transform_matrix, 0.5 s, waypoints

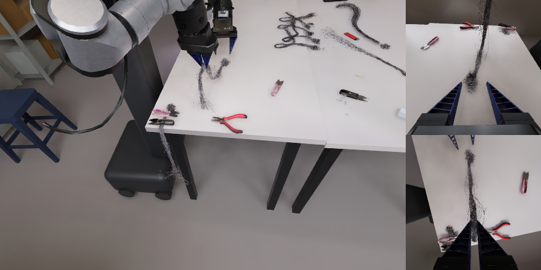R 253 -138 149, 8 33 -94, 97 -24 0, 14. L 296 131 41, 4 -85 -53, -100 -5 1, 61. Camera 365 -774 552, -15 63 -76, 99 12 -10
right matrix: 0.229 0.970 0.085 0.253 0.911 -0.244 0.332 -0.138 0.343 0.001 -0.939 0.149; gripper: 0.014
left matrix: 0.032 -0.999 0.038 0.296 -0.524 -0.049 -0.850 0.131 0.851 0.007 -0.525 0.041; gripper: 0.061

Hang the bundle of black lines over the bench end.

right matrix: 0.234 0.968 0.087 0.253 0.912 -0.249 0.327 -0.150 0.338 0.003 -0.941 0.149; gripper: 0.007
left matrix: 0.030 -0.999 0.036 0.299 -0.526 -0.046 -0.849 0.128 0.850 0.007 -0.527 0.039; gripper: 0.062
